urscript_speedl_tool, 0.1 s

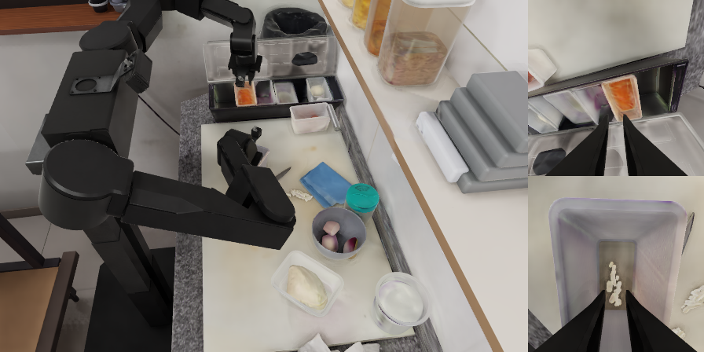R -52 868 750, 11 97 22, 90 0 -44, 26. L -57 742 1040, 2 98 17, -99 0 15, 18. Camera 922, 0 77 64, 100 0 0

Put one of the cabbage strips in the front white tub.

speedl(in_tool([0.055, 0.009, -0.188, -0.01, 0.02, -0.01]), a=5) # right
rq_move(190) # right
speedl(in_tool([0.000, 0.000, 0.000, 0.00, 0.00, 0.00]), a=5) # left
rq_move(205) # left
